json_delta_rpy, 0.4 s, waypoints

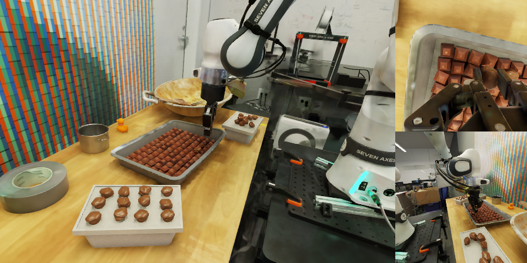R 454 22 86, -1 0 -100, -22 97 0, 22. Camera 213 680 414, 35 -83 -43, -90 -43 9

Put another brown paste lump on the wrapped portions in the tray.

{"arm": {"position": {"x": 14.1, "y": 4.3, "z": -31.0}, "rotation": {"roll": 0.3, "pitch": -1.0, "yaw": -0.2}}}
